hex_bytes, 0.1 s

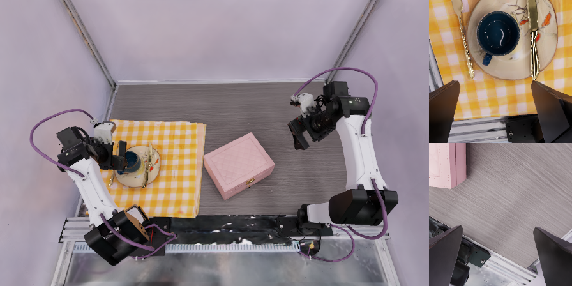R 311 717 425, -25 91 32, 81 2 58, 86. L -382 771 372, 6 81 58, 99 2 -13, 86. Camera 947, -1 87 50, 100 1 0

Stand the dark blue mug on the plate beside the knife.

80080080080080080000581A7D47B28478287ED00D
